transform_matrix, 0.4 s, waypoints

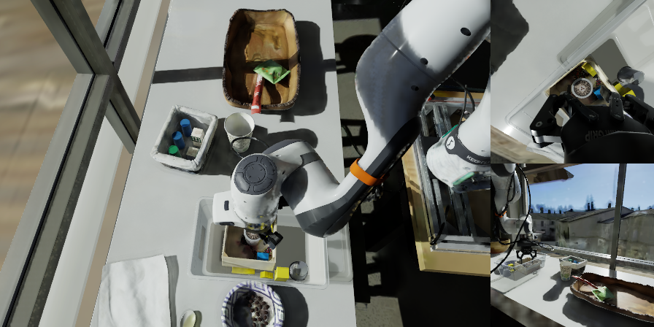R 550 255 80, -3 -1 -100, -77 64 2, 69. Camera 560 485 904, 3 -46 -89, -100 -7 0
matrix: -0.641 -0.768 -0.025 0.550 -0.768 0.641 -0.006 0.255 0.020 0.016 -1.000 0.080; gripper: 0.069

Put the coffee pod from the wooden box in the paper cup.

matrix: -0.645 -0.765 -0.004 0.557 -0.765 0.645 -0.004 0.256 0.006 0.000 -1.000 0.065; gripper: 0.070
